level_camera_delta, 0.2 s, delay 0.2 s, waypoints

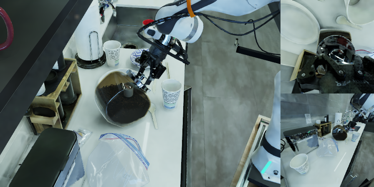R 14 757 960, -45 85 -26, 50 0 -87, 62. Camera 915, 0 66 75, 100 0 0

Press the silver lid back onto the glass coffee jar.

R500492502500500501499
